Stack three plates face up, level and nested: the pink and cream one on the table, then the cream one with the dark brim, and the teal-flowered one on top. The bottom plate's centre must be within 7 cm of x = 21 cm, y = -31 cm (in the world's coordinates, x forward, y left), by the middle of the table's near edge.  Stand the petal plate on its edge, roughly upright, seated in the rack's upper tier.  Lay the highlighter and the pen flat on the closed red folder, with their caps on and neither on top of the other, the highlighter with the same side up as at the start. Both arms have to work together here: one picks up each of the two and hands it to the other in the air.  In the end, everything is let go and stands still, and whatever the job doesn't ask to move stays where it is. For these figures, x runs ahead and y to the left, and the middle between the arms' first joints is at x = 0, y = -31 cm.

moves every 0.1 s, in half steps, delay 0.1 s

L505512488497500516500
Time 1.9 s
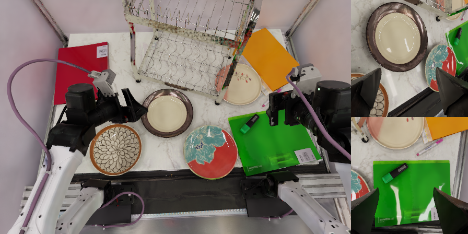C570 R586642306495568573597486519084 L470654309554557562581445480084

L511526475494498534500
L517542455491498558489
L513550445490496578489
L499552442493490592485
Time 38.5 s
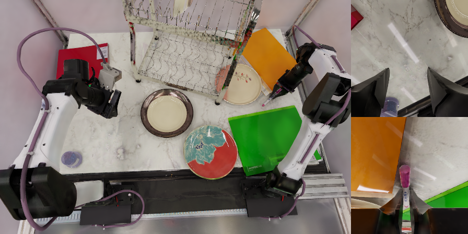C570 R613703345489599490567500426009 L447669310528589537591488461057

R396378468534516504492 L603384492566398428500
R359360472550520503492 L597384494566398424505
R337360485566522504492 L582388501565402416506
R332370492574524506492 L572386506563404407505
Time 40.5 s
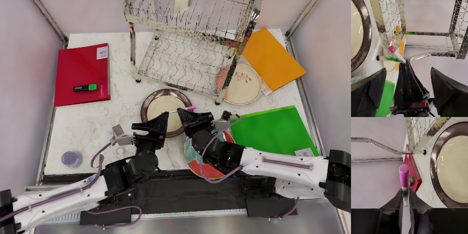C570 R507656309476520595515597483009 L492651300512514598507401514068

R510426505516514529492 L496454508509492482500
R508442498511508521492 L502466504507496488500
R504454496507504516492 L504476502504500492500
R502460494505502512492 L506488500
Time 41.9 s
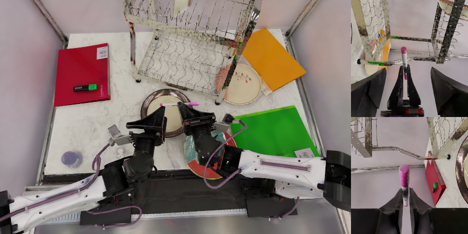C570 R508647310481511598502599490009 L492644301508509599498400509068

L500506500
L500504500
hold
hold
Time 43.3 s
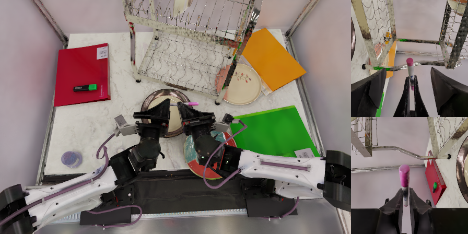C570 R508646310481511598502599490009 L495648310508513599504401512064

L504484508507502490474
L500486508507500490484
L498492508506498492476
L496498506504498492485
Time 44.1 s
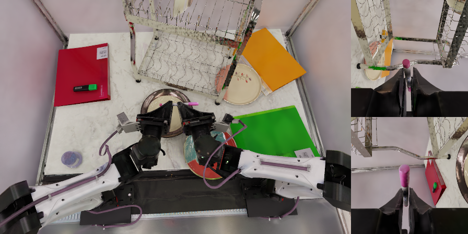C570 R508646310481510598502599490009 L497647311510510599502401510010

L492502504502498496490
L492504504502498496491
R500504500 L492506504500498498491
R500506500 L492508504
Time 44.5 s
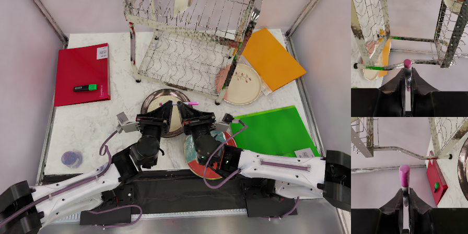C570 R508646310481510598501599490009 L496646311511509599499400509008

R500506500 L494508502
R502506500 L494508502
R502504500 L494506502
R502504500 L494506502
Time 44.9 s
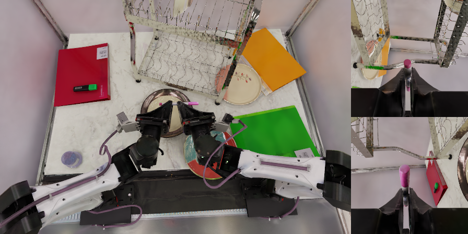C570 R508646310481510598501599490009 L497646311512509599499400509008

R502504500 L494506502
R502504500 L496506502
L496504502
L496504502
L496504502
L496504502
L496504502
L496504502
L496502502
L496502500
L496502502
L496502502
L496502502
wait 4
R500502498500500500532
R500500498500500500532
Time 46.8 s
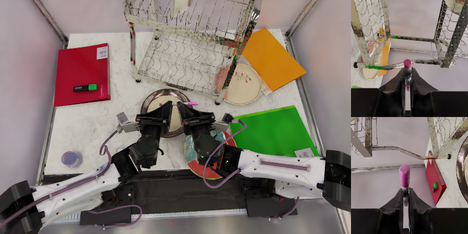C570 R508646310481511598502599489012 L496647311511509599499400510009

R502500498500500500527
L521490491502510494492
L529486488505514490492
L527484490505512490492
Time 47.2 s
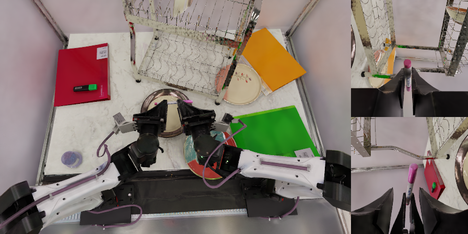C570 R508647310481511598503599489040 L492649313504511599503401511009

L525484491505512490492
L518486493502508492492
R502496500 L510490497502506494492
R513494479 L506494498
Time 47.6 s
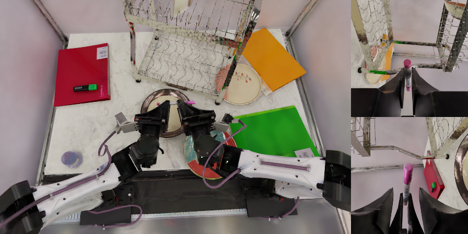C570 R508647310481511597503599489040 L495648312508510599501400510009

R527492455 L502494498
R537496456 L470498498
R546500475 L440500499500500502492
R555522513490506495500 L417508513495504526492
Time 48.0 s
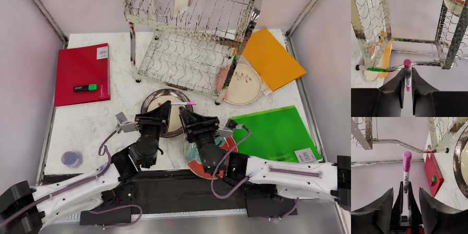C570 R511645303477510597502600490040 L493647311510509599499400509009

R560544536481502489500 L410518529489508551492
R585564557469496484500 L427540542479520583492
R604584568459492482500 L445562547468530604492
R617604561451486477500 L455556546466542610492
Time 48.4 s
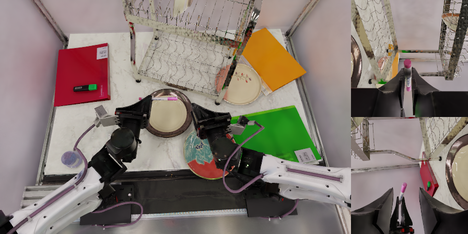C570 R525649311480519596506598481040 L477648318506515599524404513009

R611612548445482477500 L456552542464550612492
R608618536441478477500 L448554535464558610492
R605618528439474476500 L442558531462562610492
R607616522439472478500 L434550532466568604492
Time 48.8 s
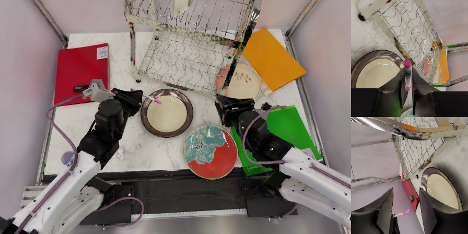C570 R547662322485544589514590458040 L467656327511538592570432520009

R605608516439470482500 L428546534466572600492
R601598516443470489500 L420544537468578596492
R599578522448468495500 L414542539469582592492
R592550531460468500500 L405542545473588589492
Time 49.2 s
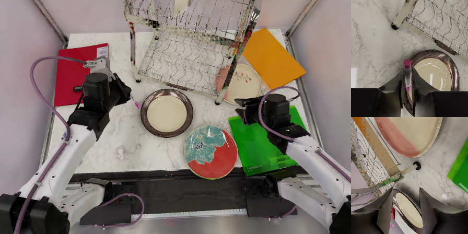C570 R570682325487572568523569431040 L455664335515560578596473502009

R590538535468470502500 L399542550473590587492
R570528530478472503500 L393544554475594583492
R555522523482474503500 L391544558475594581492
R527508516492480504500 L388542562475596579492
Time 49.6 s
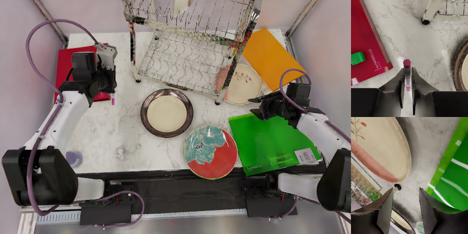C570 R584690329482583553528556422040 L438673345516577562593510465009

R513494515498486502500 L384542563473596579492
R503488514502492502500 L386540562471594578492
R503484518504496502500 L385540557469592578492
R505484520 L385538551467588578492
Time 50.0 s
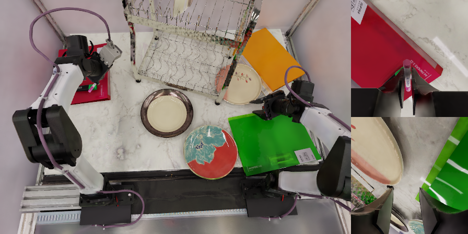C570 R585691328479584550532554422040 L422681359510587548561533428009

R505482522 L385534547465582578492
R505486520 L400538532468568566492
R503494512 L417544517471554554492
R502500504 L442550497478536537492
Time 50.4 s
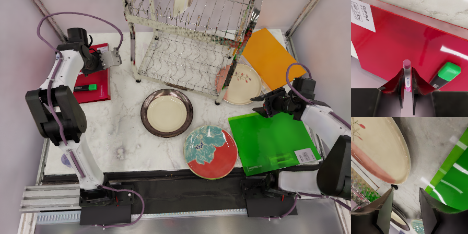C570 R585689331478583552533556424040 L409689368495593536520537409009

L461550490485520523492
L473540490491508514492
L478540491496502508492
L481532489494500504492
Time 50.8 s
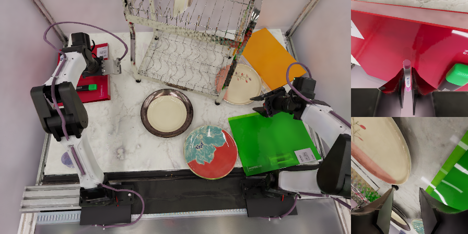C570 R585689331477583551532556424040 L406695368491594533509534406009

L483524487494498504492
L483514487494498504492
L483508487494496502492
L483508485494496502492
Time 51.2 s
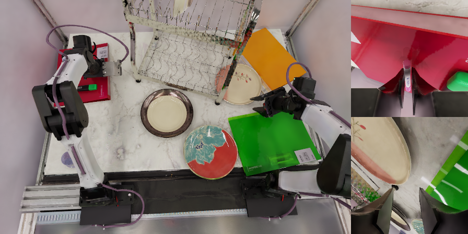C570 R585689331477583551532556424040 L406697369490594534508534406009

L483510483494496502492
L485510483494496502492
L489508485494498502492
L497508488
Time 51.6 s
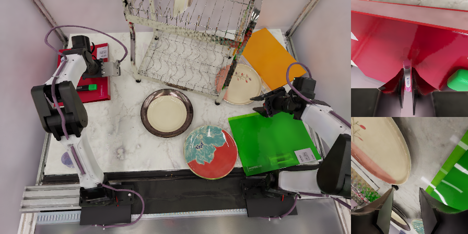C570 R585689331477583551532556424040 L404698368489594533509534406009

L500506492
L502504492
L504504494
L504502498
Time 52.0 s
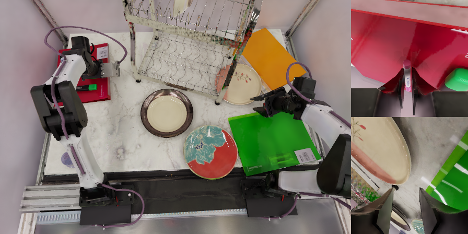C570 R585689331477583551532556424040 L404698367489594531509532406009

L502500498
hold
hold
hold
L502498502500500500527
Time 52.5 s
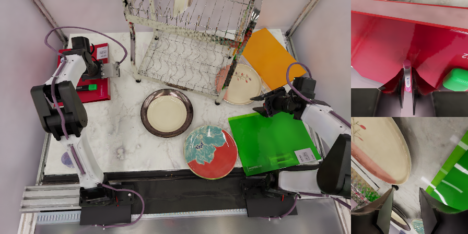C570 R585689331477583551532556424040 L404699366489595531509532406009

L502498502500500500527
L502498502500500500524
hold
L504502496
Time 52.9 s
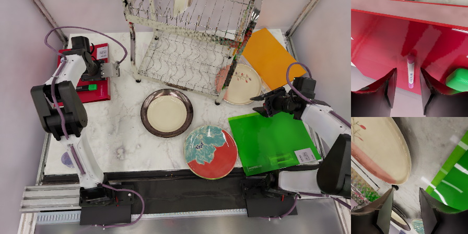C570 R585689331477583551532556424040 L403698367488594532508533406034

L504502496
L502500496
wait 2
L502482498
L502462500
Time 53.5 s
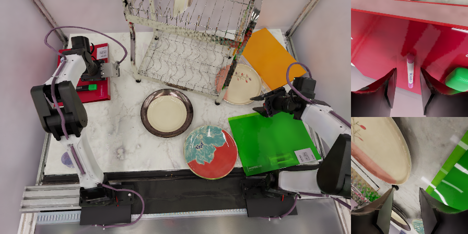C570 R585689331477583551532556424040 L403698367488594531508532406034

L500438502
L497414512506500500500
L501398512508496496500
L508390504508492494500
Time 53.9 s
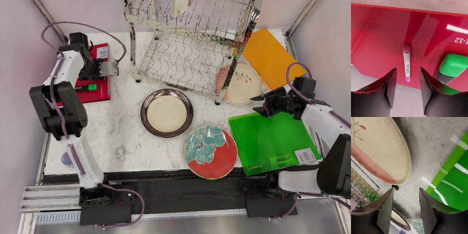C570 R585689331477583551532556424040 L404692365489596526509527404035

L534418474501474476500
L559450445496458460500
L579474420489444443500
L593480413488434437500
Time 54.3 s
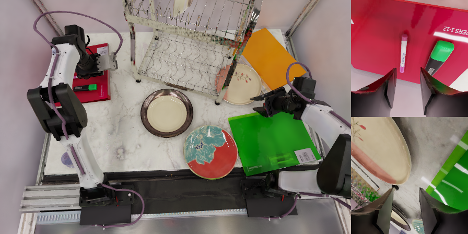C570 R585689331477583551532556424040 L408687359498598519527518405035

L601482412484430433500
L603486412482426431500
L605488418480426429500
L607486422478426429500
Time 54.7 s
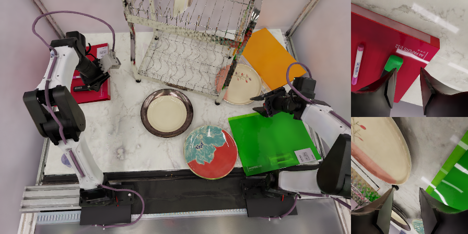C570 R585689331477583551532556424040 L422690344522597508558493419035

L600482430476426429500
L596478435476424429500
L596476439474426428505
L595474445474428428505
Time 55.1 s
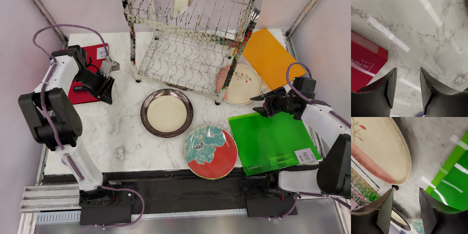C570 R585689331477583551532556424040 L436692329549587501576458450036

L595470457476430431500
L592470463476430431500
L584468469476434433500
L578466474476438433500
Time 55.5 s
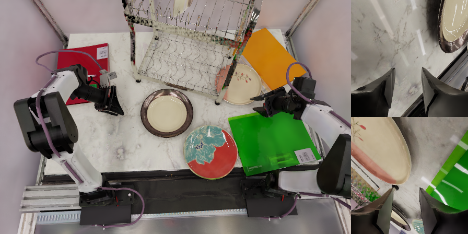C570 R585689331477583551532556424040 L449692316572570503570429489039

L563466490483448441500
L550466497491456449500
L531466514504470466500
L517464523513480479500
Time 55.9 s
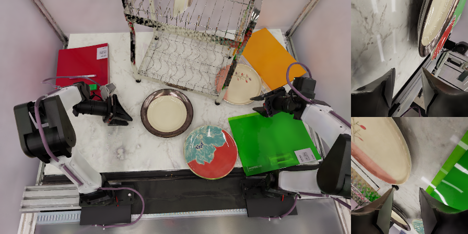C570 R585689331477583551532556424040 L457692310584554510551416518039

L506466530519488487500
L503470524521492491500
L501476518518496493500
L501478516518496493500
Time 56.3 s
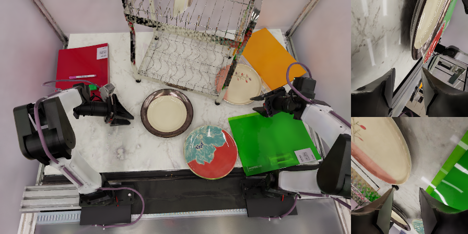C570 R585689331477583551532556424040 L458691312585551514548414518039

L501480514516498495500
L501486510510498497500
L502494504
hold
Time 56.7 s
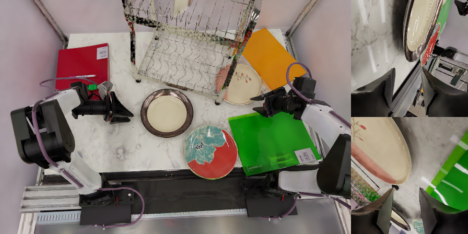C570 R585689331477583551532556424040 L458687314586548519546412513039

L500504498
hold
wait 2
L512516499
L526530497
